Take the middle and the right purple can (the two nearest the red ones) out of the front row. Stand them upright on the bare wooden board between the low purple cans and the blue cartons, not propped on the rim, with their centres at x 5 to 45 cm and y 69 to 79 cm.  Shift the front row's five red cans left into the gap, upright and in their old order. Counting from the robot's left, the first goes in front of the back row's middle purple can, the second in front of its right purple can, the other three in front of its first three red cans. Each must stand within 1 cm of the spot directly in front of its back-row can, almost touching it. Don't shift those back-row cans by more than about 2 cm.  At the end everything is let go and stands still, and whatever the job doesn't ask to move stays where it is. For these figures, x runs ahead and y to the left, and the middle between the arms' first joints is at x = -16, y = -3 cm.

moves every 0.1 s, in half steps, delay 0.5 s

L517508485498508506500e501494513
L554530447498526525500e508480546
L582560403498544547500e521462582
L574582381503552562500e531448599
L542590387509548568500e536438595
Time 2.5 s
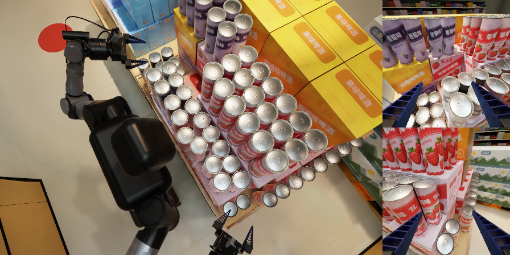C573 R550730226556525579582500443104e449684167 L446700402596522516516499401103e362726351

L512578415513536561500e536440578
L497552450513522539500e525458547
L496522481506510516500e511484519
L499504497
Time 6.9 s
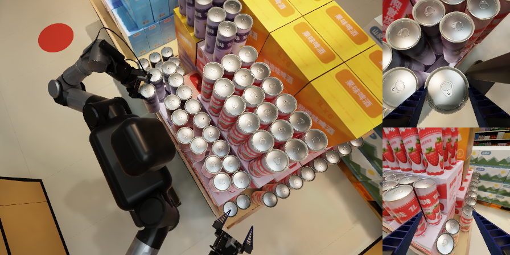C573 R550730226556525579582500443104e449684167 L444734368555582486477499403078e357709357

L480494520501490498490
L481494521501490498490e485476469
L482494524502490497490e481470466
L482494524499488497490
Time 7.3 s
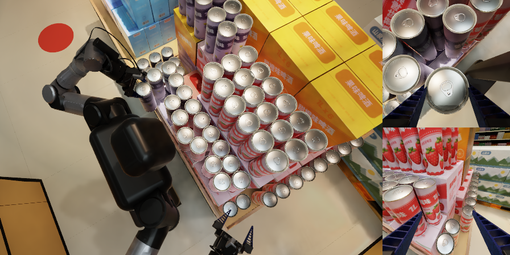C573 R550730226556525579582500443104e449684167 L439734370556582488480499402078e354707351

L485494526499486497490
L486494529501486498490
L486494529501486498490e492480483
L487492527501488498490e492478483
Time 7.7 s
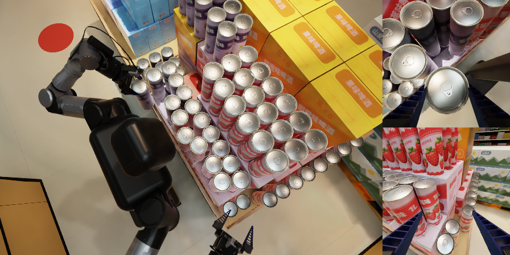C573 R550730226556525579582500443104e449684167 L434734374557582492486499401078e352706346

L493492519501492498490
L496490517502492497490
L494486520502490497490
L494486520501490498490
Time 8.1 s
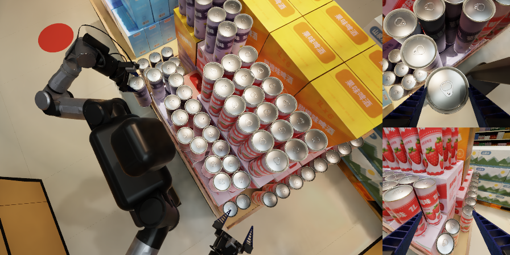C573 R550730226556525579582500443104e449684167 L431733378557582496495499400078e351704343

L493484522501490498490
L492480523501488498490e495478492
L491478525501486498490e495476492
L491476525501486498490
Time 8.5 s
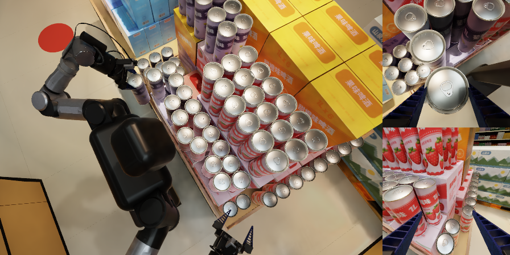C573 R550730226556525579582500443104e449684167 L429733382557582500501499400078e350701341

L493476526502486497490
L493476526502486497490
L496484517502492497490
L502490508
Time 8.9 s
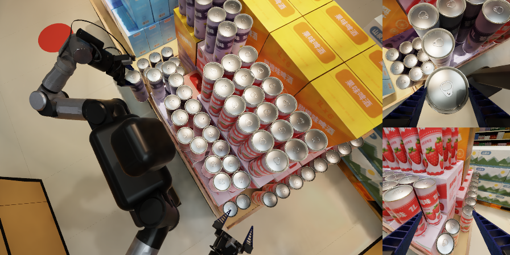C573 R550730226556525579582500443104e449684167 L427730386557582504508499400078e349698341

L504492505
L504492505
L504492505
L502492504
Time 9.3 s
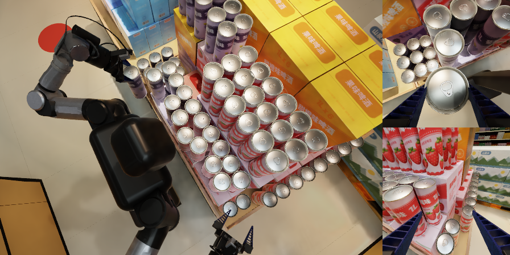C573 R550730226556525579582500443104e449684167 L425727389557582508516499401078e349696340

L503494502
hold
hold
hold
hold
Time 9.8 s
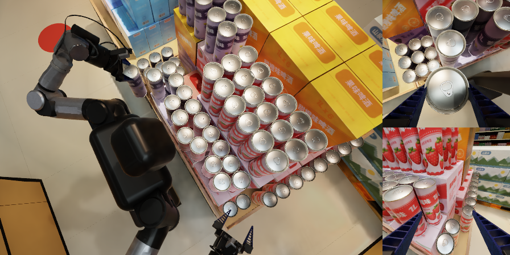C573 R550730226556525579582500443104e449684167 L425727390557582509517499401078e349696340

L498498506499496502490e501494503
L498494525497490501490e502482511
L494486553497480501490e505468522
L491482580494470501490e509454534
L490480601493464503490e516442546
L490478619493458503490e525434554
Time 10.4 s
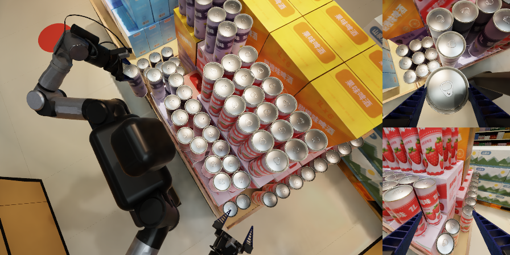C573 R550730226556525579582500443104e449684167 L425726390557581509517499402078e349694342

L490480634493452503490e532430561
L490486644493448503490e545432567
L489494650495446504490e554436571
L487502653497444505490e563444572
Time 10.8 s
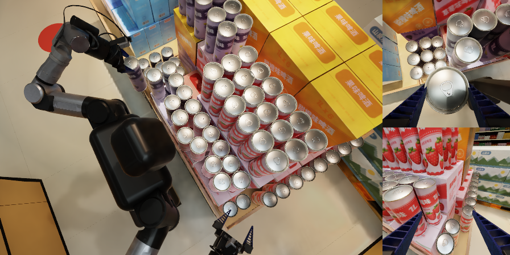C573 R550730226556525579582500443104e449684167 L424722405554582517536496407078e352687348

L486510651500444504490e570456572
L484516642502448504490e573470568
L482524631504452505490e574482562
L480528620506454506490e573492557
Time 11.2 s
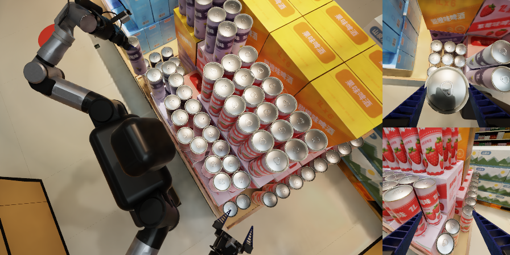C573 R550730226556525579582500443104e449684167 L424719434544584532567493426078e360674361

L478530605508460505490e566502550
L478530586508466505490e556508539
L478526567507472504490e547510530
L481520547505480503490e534510522
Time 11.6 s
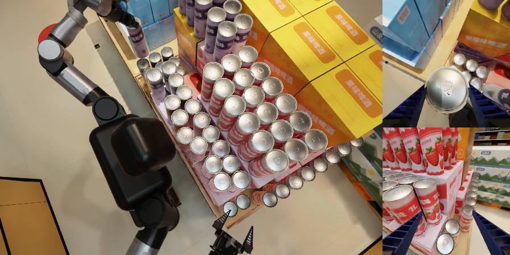C573 R550730226556525579582500443104e449684167 L422722463528584546590495456078e374667375

L485508531505488503490e518506512
L489502514e505502503
L490498505
L493496503
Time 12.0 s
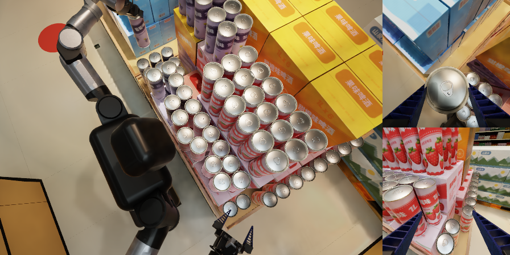C573 R550730226556525579582500443104e449684167 L420728481513583555598499479078e386667384

L493496503
L493498503
L493498503
L494498501
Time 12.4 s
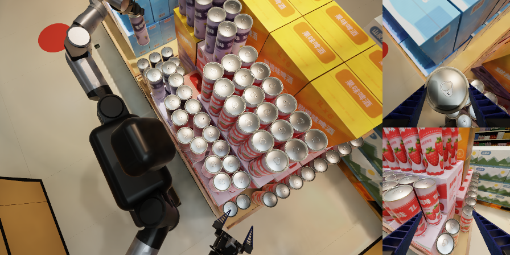C573 R550730226556525579582500443104e449684167 L419730485509582557599500484078e390668386

L494498501
L497498501
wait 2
L505514503e507504504
L517554514497498498490e525514516
L533608523495496497490e551534531
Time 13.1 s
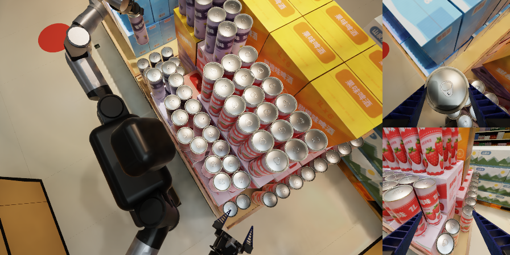C573 R550730226556525579582500443104e449684167 L418729485509582557599501484078e390668386

L526656526496492500490e566556538
L499686523498486503490e565578535
L472696513500484504490e558596528
L453680503501486506490e542598515
L444640497503488507490e527584506
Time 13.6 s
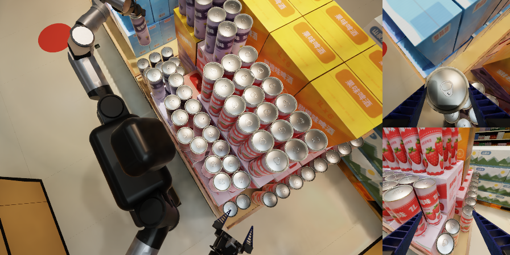C573 R550730226556525579582500443104e449684167 L423740488511582556599498485078e395673389

L453584498503490507490e513554501
L474530500501494503490e503522499
L488502504
L492496505
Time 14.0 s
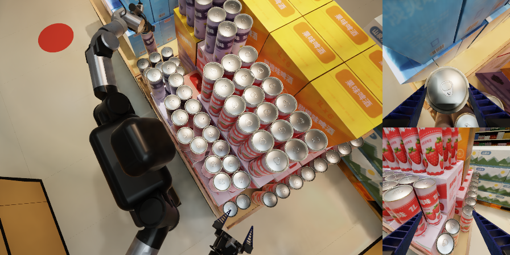C573 R550730226556525579582500443104e449684167 L423777491506582557600498494078e406687395

L492500502
L494500498
L496500500
L494500501
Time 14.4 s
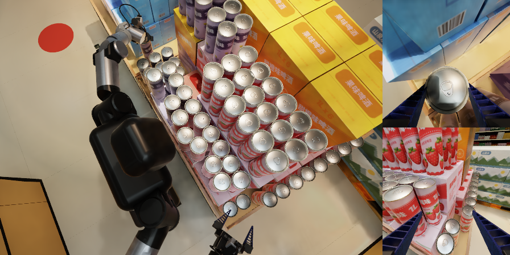C573 R550730226556525579582500443104e449684167 L419788490502582557600500497078e409696395

L496498502
hold
hold
hold
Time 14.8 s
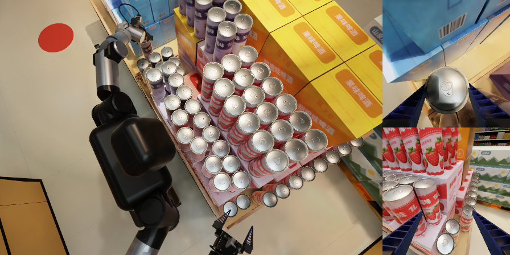C573 R550730226556525579582500443104e449684167 L418788490501582557600500498078e409696395

hold
L500510500
L498520499503502499490
L498520499
L498514499
L500506500
hold
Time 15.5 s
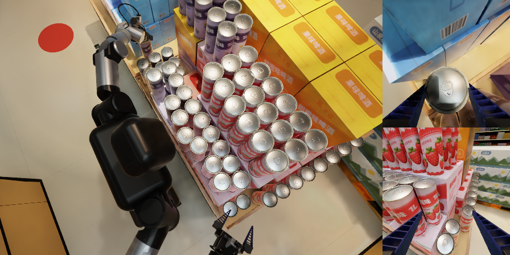C573 R550730226556525579582500443104e449684167 L418788491501582557600500498078e409697395

L501500503500500500514
L501500503500500500514
L502504497497500501510
L502512489
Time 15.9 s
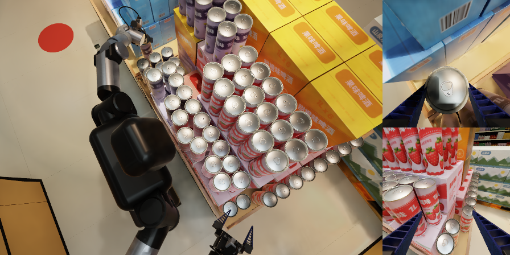C573 R550730226556525579582500443104e449684167 L417791490502581558600500497078e409699395

L502508494
L499504497
L501492498
L498480499
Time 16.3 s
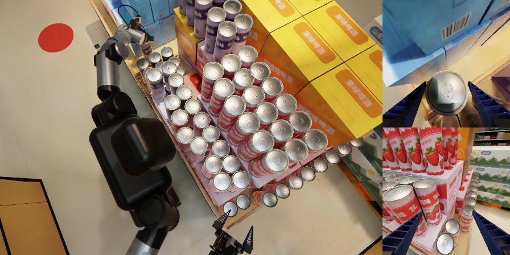C573 R550730226556525579582500443104e449684167 L417790491502581559600500497090e409699395

L502472501e501464503
L503474499e503464502
L502472501
L502470501
